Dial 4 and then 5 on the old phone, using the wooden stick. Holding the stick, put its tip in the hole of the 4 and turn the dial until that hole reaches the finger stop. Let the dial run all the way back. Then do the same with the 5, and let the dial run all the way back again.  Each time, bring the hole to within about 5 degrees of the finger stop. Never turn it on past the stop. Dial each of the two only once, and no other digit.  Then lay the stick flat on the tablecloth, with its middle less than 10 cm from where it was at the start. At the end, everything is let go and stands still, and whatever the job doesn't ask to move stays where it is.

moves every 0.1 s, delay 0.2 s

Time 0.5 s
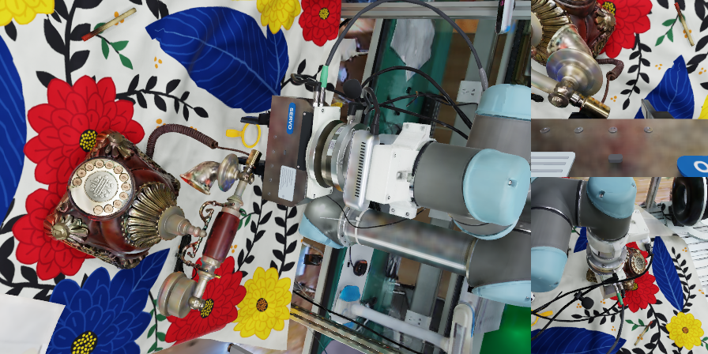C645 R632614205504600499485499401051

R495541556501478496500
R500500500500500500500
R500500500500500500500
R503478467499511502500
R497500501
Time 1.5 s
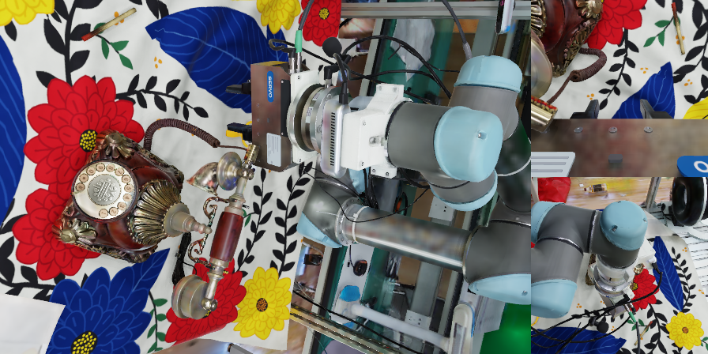C645 R634621214507600499500499400049

R513509530501494499500
R516514538501491498500
R508523548501486498500
R500529551500483497500
R484537547501482497500
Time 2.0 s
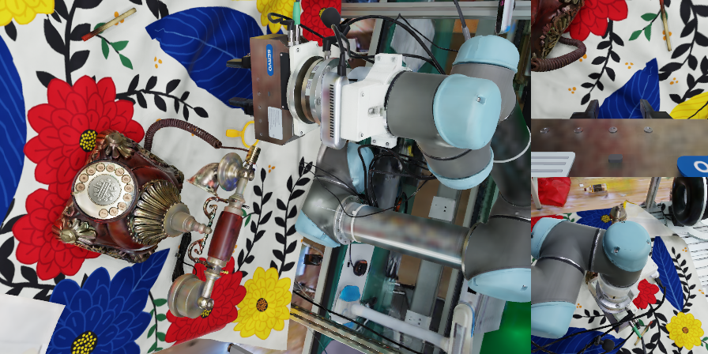C645 R639625227508600501511500401049

R474539541501482497500
R468540527501486498500
R468537519500488498500
R475530507500494499500
R481524503500496500500
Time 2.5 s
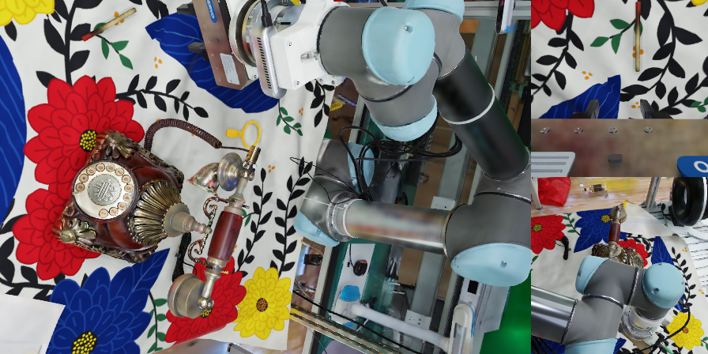C645 R629641243511599504534500406049

R491512500
R497506499
hold
hold
hold
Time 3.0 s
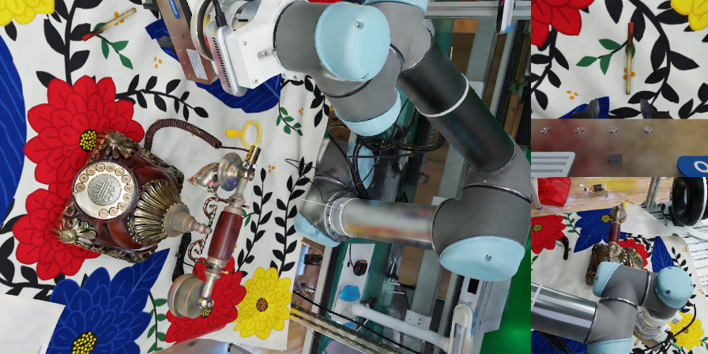C645 R623648245511599505538500408049

hold
R496504500502500494475
R491508500505500489475
R484515500507500482487
R481520500508501480500
R481524500507501482500
R484526500506500487500
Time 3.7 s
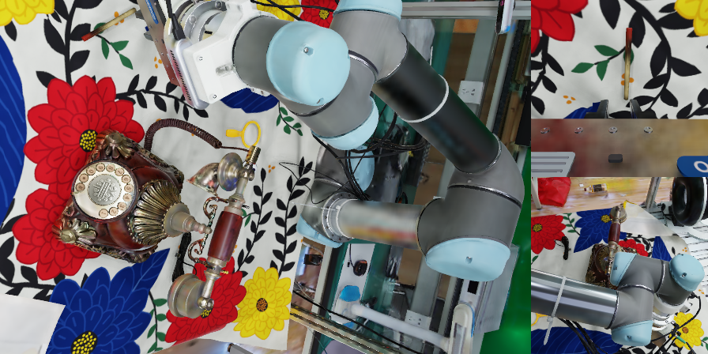C645 R619652245526596511538500408024

R491520500503500494500
R496513500
R500505500
R501503500
hold
